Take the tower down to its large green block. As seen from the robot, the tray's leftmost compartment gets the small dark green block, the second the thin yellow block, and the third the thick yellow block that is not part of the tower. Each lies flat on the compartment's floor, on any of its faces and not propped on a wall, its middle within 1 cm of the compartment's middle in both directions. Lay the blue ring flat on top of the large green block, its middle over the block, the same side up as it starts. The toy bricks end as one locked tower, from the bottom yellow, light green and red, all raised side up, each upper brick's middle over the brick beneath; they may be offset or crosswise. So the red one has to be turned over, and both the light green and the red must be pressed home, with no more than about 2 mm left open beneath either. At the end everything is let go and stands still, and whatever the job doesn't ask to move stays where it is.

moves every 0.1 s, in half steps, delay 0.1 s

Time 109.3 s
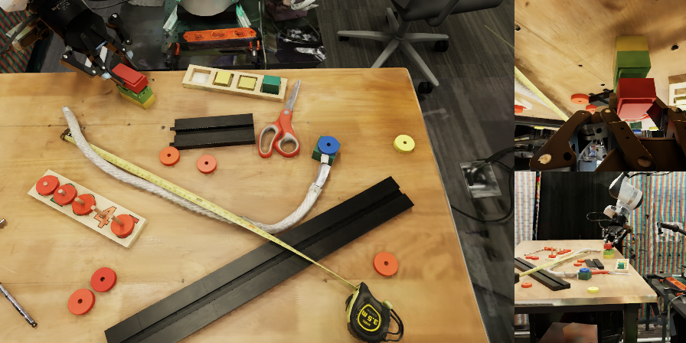C562 R437619368559571463553500585032e451491462

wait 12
R500504502
R502510502
R502516500498502500490
R502516502
R500516502
R498516502
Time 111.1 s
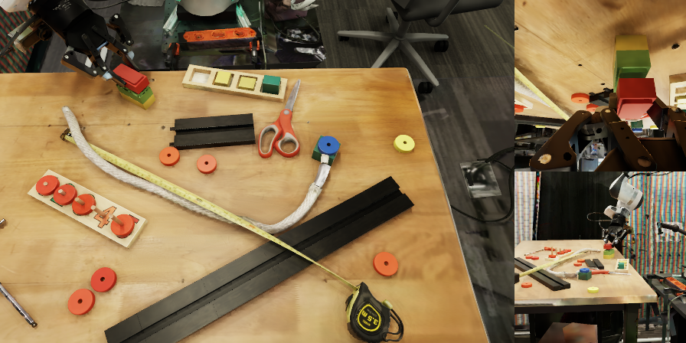C562 R437620368560571462554500584032e451491462

R498514500
R496514500
R496514500
R496514500
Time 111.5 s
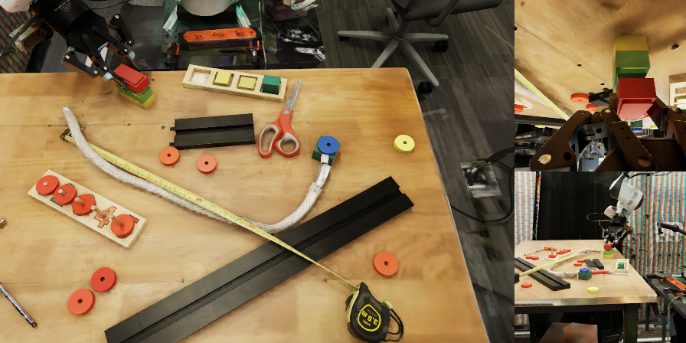C562 R437620368560570462554500584032e450491462

R496510500
R498506500
hold
hold
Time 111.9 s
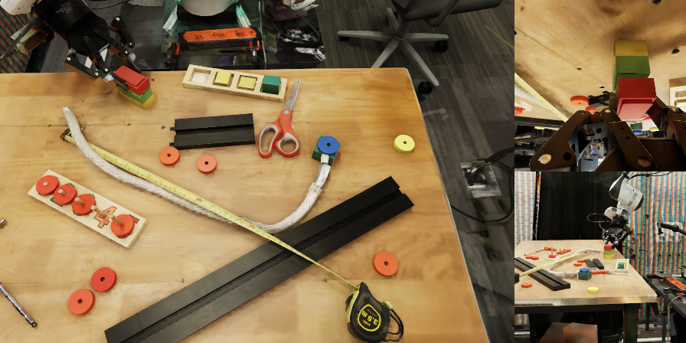C562 R437621369559571462554500584032e450491461

hold
R498502500
R496502498
R496502498
R494502499
R494502499
R492502499
R492502499
R494502499
R494502499
R494502499
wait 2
R501506506
R503512512
R503512512
R504520516
R504526520
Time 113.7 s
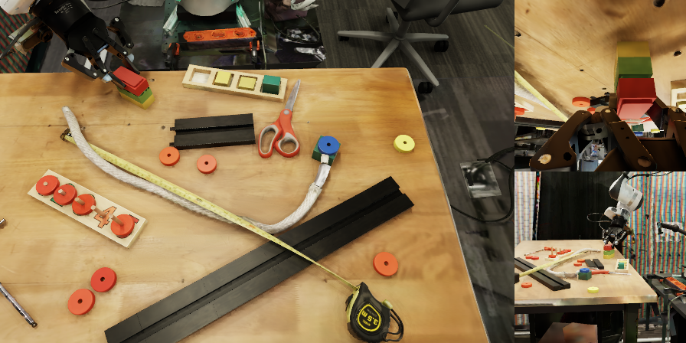C562 R436621368559571461554501584032e450491461

R504526520
R504532524
R505538528
R507532525
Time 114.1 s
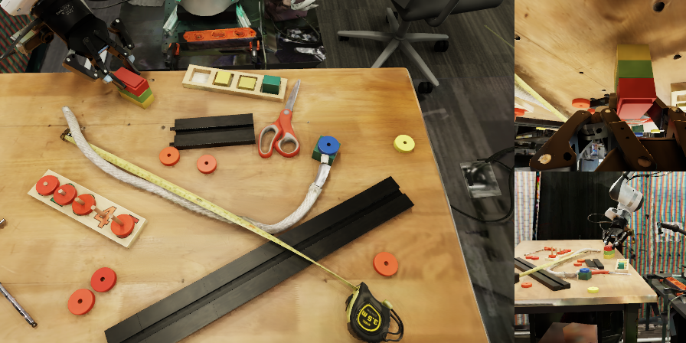C562 R436622369559571461554501584032e450491460

R507540529
R507546533
R507546533
R508554539506498499490
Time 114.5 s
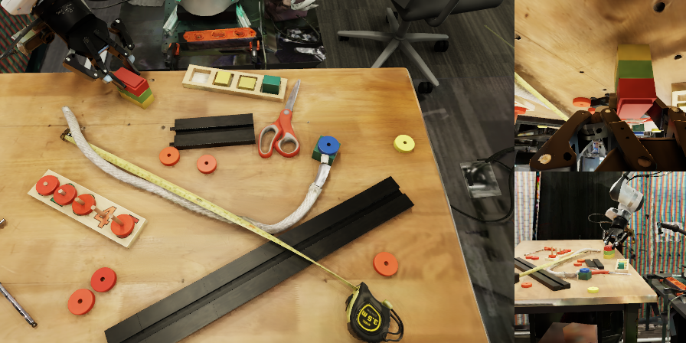C562 R436622369559570459555502584032e450491460

R500500500500500500490
hold
hold
hold
R500500500500500500524
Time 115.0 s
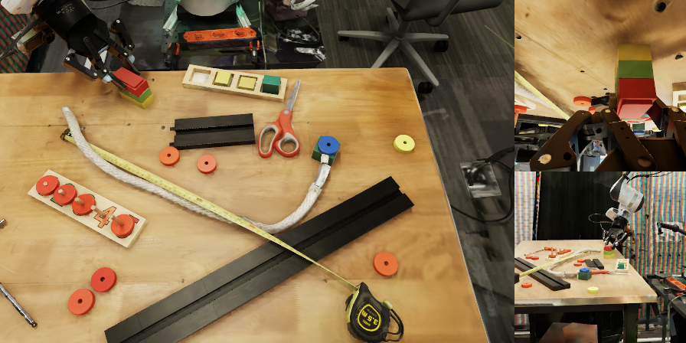C562 R436622369559569458555503583032e450492460

R500500500500500500524
R500500500500500500524
R502498500500500500516
R502494498500500500507
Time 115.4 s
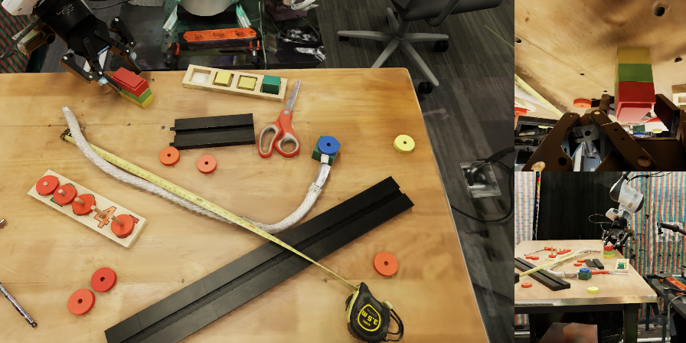C562 R436623369559570459555503583049e450492460

R504494498
R504494498
R504494500
R504494500
R504494500
R504496500
R504496502
R495488507
R487480511
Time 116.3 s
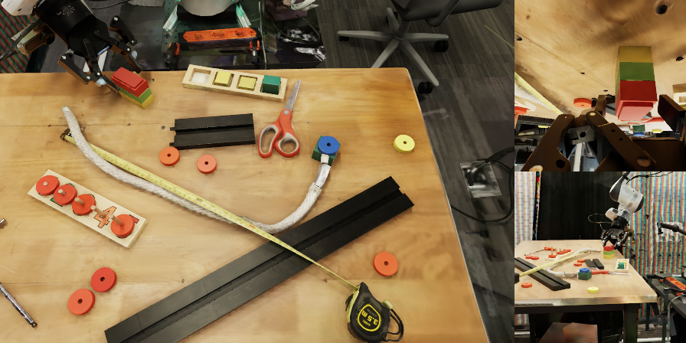C562 R436623369559570459555503584056e450492460

R474454521
R461432530
R455406533
R457384534497502494500
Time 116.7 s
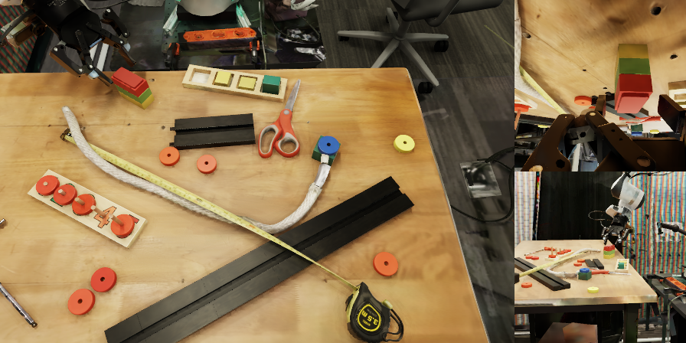C562 R433618370557572460554503584056e450491465

R475408529497502492500
R488440521497502492500
R502472516499502492500
R507496513503500492500
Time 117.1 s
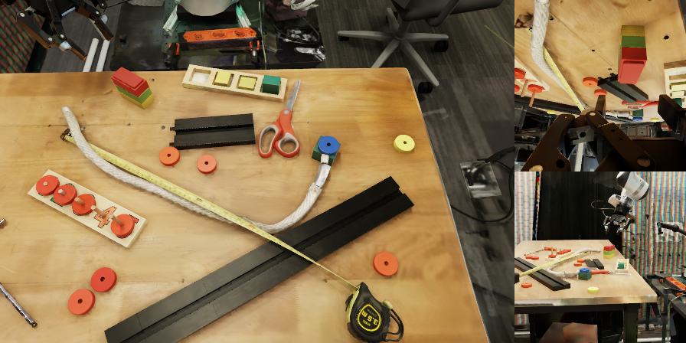C562 R427606373557571458555506583056e451490476

R510504515503498494500
R507504513503498494500
R505504512
R501502508
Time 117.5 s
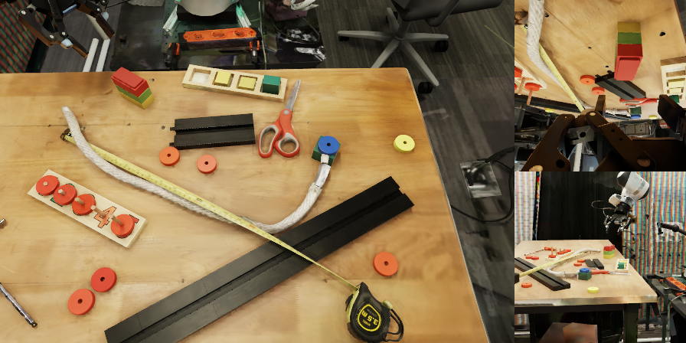C562 R428605374558570458555504584056e451490477

R498502504
hold
hold
hold
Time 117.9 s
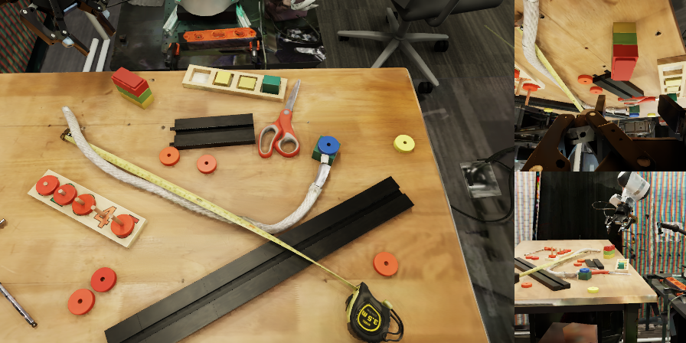C562 R428605375559569459555503583056e451490477

hold
hold
hold
hold
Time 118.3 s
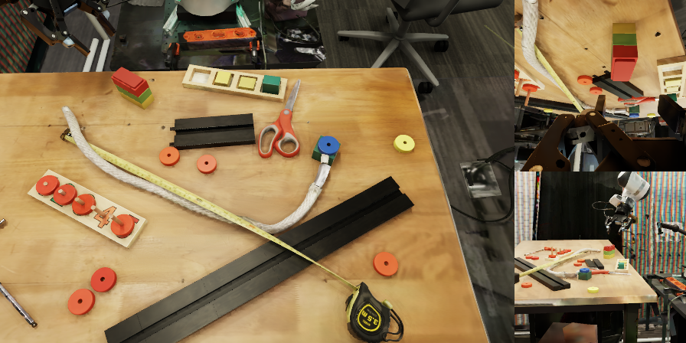C562 R428605375559569459555503583056e451490477

hold
hold
hold
hold
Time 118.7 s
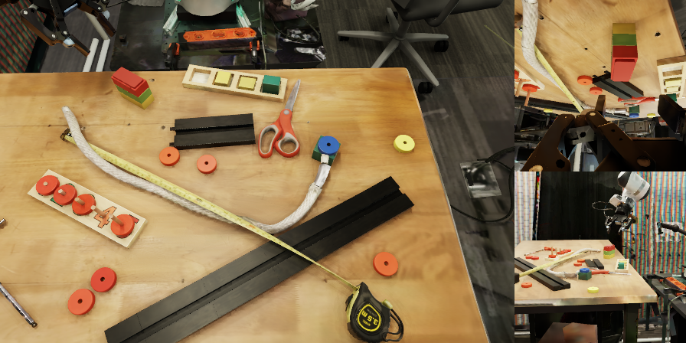C562 R428605375559569459555503583056e451490477

hold
hold
hold
hold
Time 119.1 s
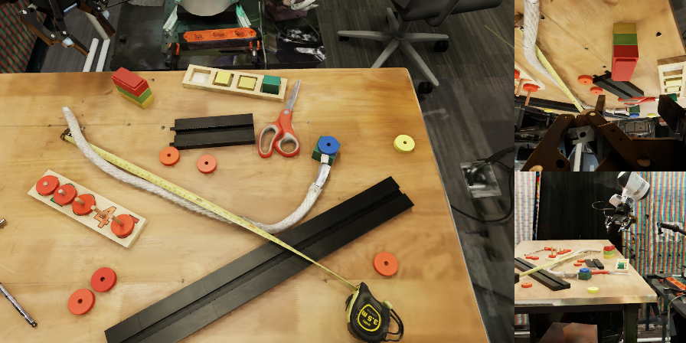C562 R428605375559569459555503583056e451490477

hold
hold
hold
hold
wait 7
done
